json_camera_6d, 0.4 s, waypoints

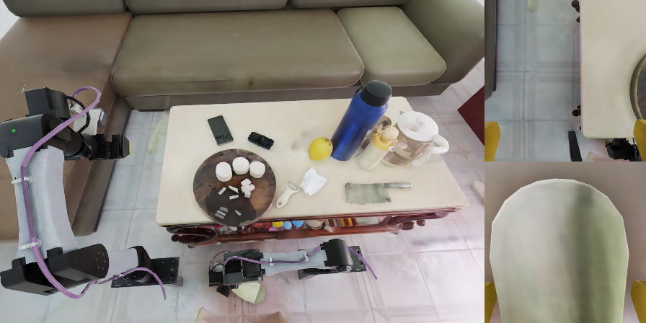R -69 579 1141, -15 46 88, 44 -76 47, 92. L -380 -33 641, -2 5 100, 100 -6 2, 93. Camera 1290, 0 -53 -85
{"right": {"position": [-0.069, 0.579, 1.141], "rotation": [-0.885, -0.456, 0.090, 0.442, -0.764, 0.470], "gripper": 0.092}, "left": {"position": [-0.380, -0.033, 0.641], "rotation": [-0.060, -0.997, 0.052, 0.998, -0.058, 0.023], "gripper": 0.093}}

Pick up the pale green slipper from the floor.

{"right": {"position": [-0.086, 0.566, 1.116], "rotation": [-0.886, -0.456, 0.087, 0.441, -0.768, 0.465], "gripper": 0.093}, "left": {"position": [-0.380, -0.033, 0.641], "rotation": [-0.060, -0.997, 0.052, 0.998, -0.059, 0.023], "gripper": 0.093}}
